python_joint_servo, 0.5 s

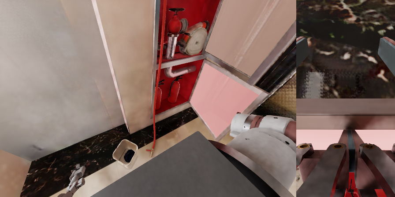R joints 55 -91 -28 -106 -31 -3 150, 190 -885 636, 57 -82 -1, -1 1 -100, 0. L joints -109 -98 63 -16 24 -14 5, 644 405 131, 74 2 -67, 0 -100 -2, 78. Torso joints 257. Base. Head -29 41. Camera 102 -27 1220, 66 -35 -66, -47 -88 0
right.servo_j([0.965, -1.590, -0.494, -1.858, -0.540, -0.061, 2.626])
right.gripper.move(0.000)
left.servo_j([-1.903, -1.705, 1.096, -0.281, 0.411, -0.250, 0.094])
left.gripper.move(0.078)
torso.move(0.257)
base.move(0.000, 0.000, 0.000)
head.move(-0.498, 0.719)

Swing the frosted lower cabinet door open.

right.servo_j([0.960, -1.559, -0.482, -1.820, -0.512, -0.082, 2.616])
head.move(-0.497, 0.721)
